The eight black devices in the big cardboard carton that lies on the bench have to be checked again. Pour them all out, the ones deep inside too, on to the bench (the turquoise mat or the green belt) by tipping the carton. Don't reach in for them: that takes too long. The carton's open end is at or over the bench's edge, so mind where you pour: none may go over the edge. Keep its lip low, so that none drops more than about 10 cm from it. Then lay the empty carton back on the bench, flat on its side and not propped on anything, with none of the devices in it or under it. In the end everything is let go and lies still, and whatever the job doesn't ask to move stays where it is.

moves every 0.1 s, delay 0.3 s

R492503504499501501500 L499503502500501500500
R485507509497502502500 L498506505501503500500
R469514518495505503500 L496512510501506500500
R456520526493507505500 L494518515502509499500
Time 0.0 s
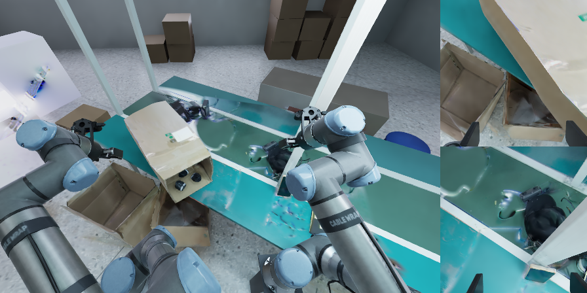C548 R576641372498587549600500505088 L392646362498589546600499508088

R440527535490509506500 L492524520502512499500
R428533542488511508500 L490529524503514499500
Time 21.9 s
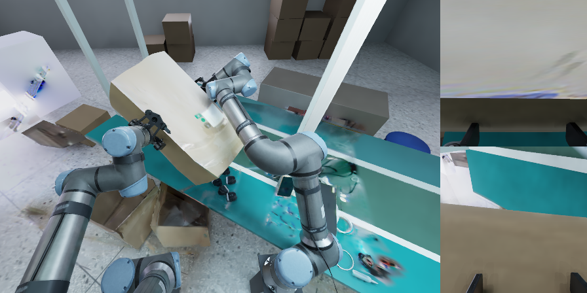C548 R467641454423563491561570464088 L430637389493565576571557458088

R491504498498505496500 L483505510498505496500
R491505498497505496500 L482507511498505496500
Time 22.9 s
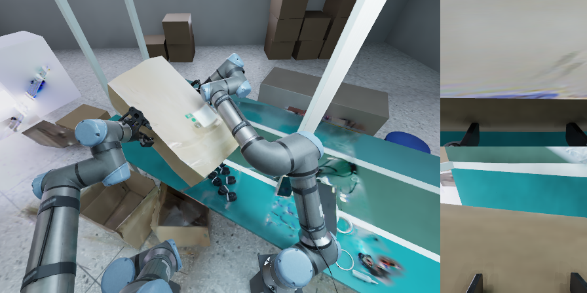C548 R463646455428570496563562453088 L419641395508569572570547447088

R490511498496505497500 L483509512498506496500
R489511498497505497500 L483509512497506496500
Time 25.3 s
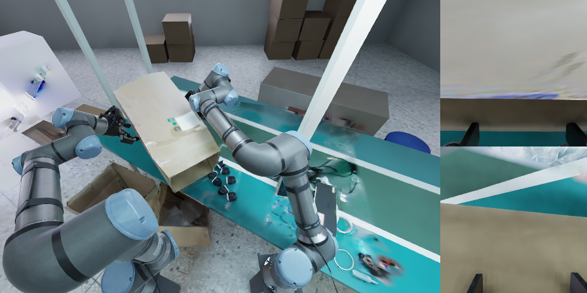C548 R456665458440580501555543428088 L397659413535576554559526424088

R489515498496504498500 L489514513497505497500
R489515498496504498500 L489515513497505497500
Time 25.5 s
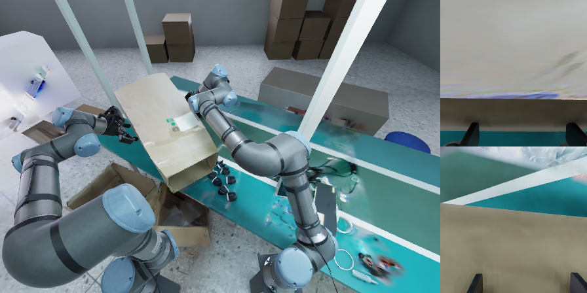C548 R455666458441581502554541427088 L395661414537577552558525422088

R489514498497504498500 L489515514497505497500
R489514497497504498500 L489515514497505497500
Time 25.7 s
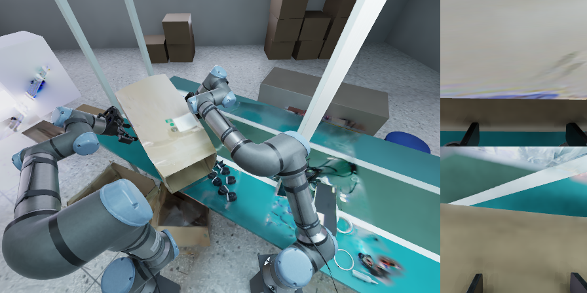C548 R454668458442581502553540425088 L394663415539577551557523421088

R489513497497504498500 L489514513498505497500
R489514497497503499500 L490514513498505497500
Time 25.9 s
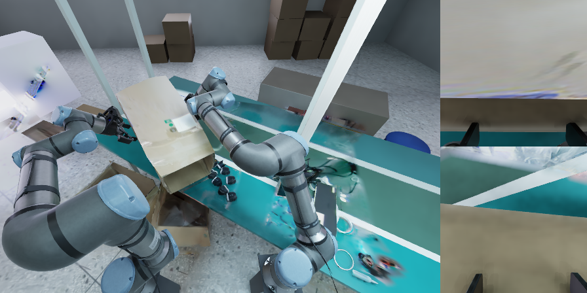C548 R454670459442582502552538423088 L392665417541577549555522419088

R489515497497503499500 L490514513498505498500
R489516497497503499500 L490515513498505498500
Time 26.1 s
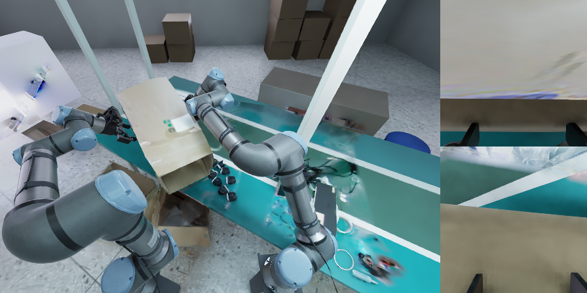C548 R453672459443582502550537422088 L391667419543578547554520418088

R489516497496504499500 L490516513497505498500
R489516497496504498500 L490516513497505498500
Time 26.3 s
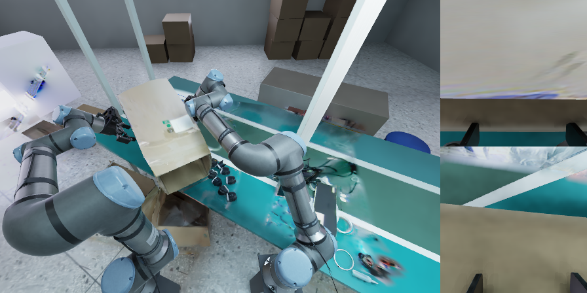C548 R452674459444583502549535420088 L389669420545578545552518416088

R489516497496504498500 L490517513497505498500
R489516497497504498500 L490517513497505497500
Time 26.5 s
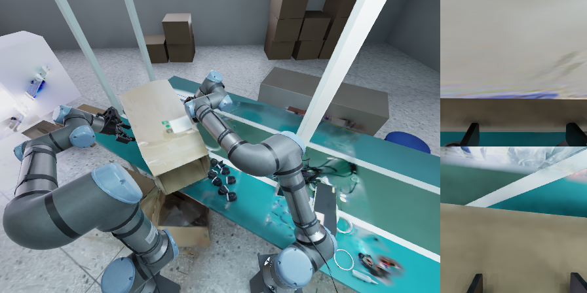C548 R452676459444583502548534419088 L388670422546578543551517416088

R489514498497503499500 L491516512497504498500
R489514498497503499500 L492516512497504498500
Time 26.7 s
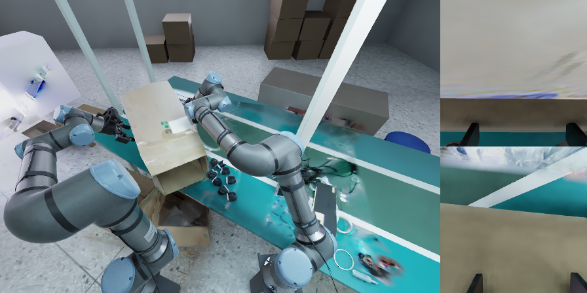C548 R451678459445584502547532418088 L386673423547578541549516414088

R489515498497503499500 L492516512497504498500
R490516498497503499500 L492517513497504498500
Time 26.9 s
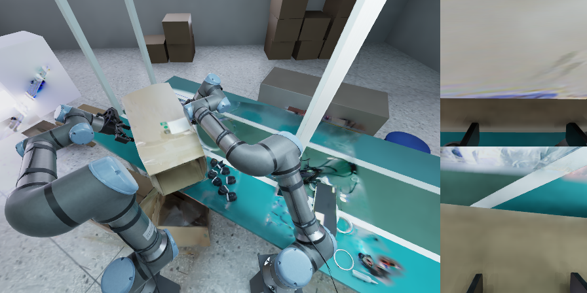C548 R451680459446584502545531416088 L385675425548578539548514413088

R490516498497503499500 L493517513498504498500
R489516498497503499500 L493518513498505498500
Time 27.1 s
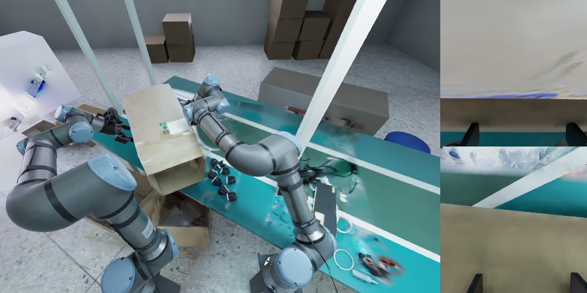C548 R450682460447585501544529415088 L384677426550578537546513412088

R489517498497504499500 L493518513497505498500
R489517497497504499500 L493518513497505498500
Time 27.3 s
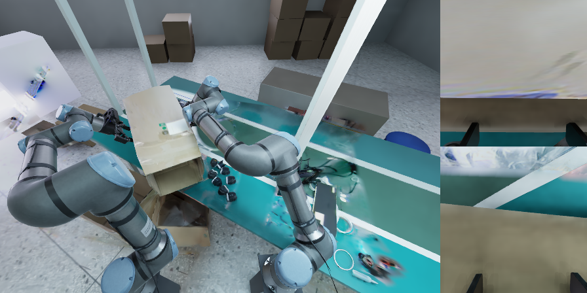C548 R449684460447585501543528414088 L382679427551579536545511411088

R489516497497503499500 L493517512497504498500
R489516497497503499500 L494518512497504498500
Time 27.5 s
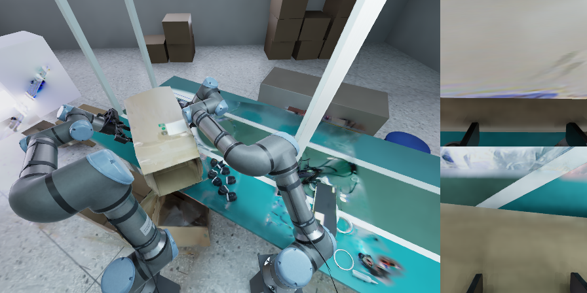C548 R449686460448585501542527413088 L381681429552579534544510411088

R490517497497503499500 L494518512497504498500
R490517498497503499500 L494519512498504498500
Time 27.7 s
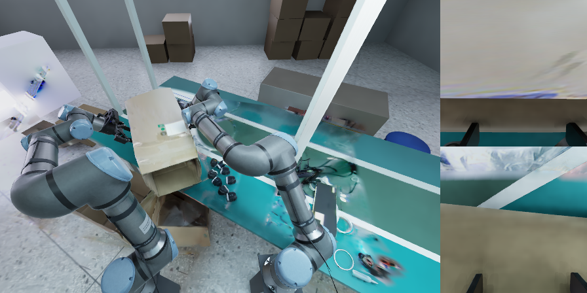C548 R448689460448586501540525412088 L380684431553579531541508409088

R489517498497503500500 L494519512498504498500
R489518498497503500500 L495519512498504498500
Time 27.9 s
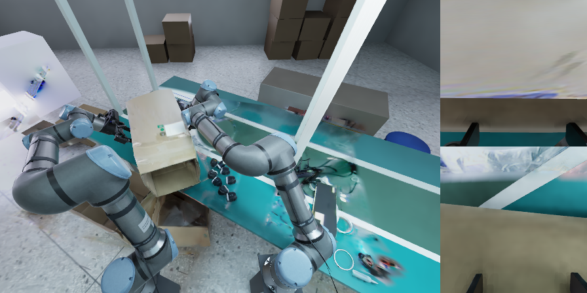C548 R447691461449586501539524411088 L379685432554579530540507409088

R489518498497503500500 L495519512497504499500
R490517497497503500500 L496518512497504499500
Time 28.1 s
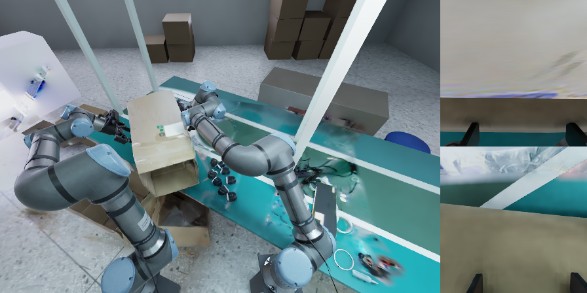C548 R447693461449586501537523410088 L378687433555579528539506408088

R490516497498502499500 L496517511497504499500
R491512497498502499500 L497514509498503499500
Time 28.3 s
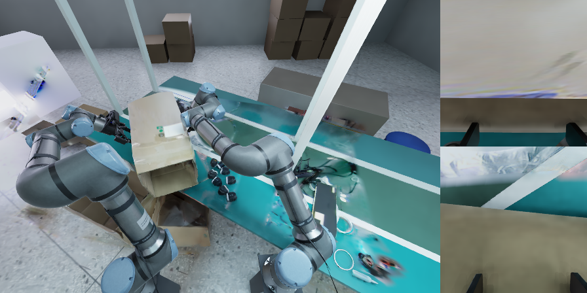C548 R446695461450586500536521409088 L377690435556579527538505408088

R491511497 L498513508498503499500
R491510497498501500500 L499512507
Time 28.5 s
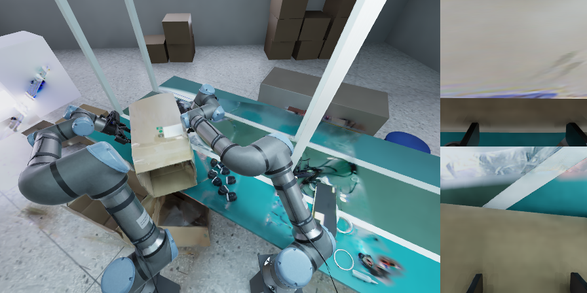C548 R446698461450586500534520408088 L376693436556579524536503407088

R491509497 L499511507
R491508497499501500500 L500511507499502499500
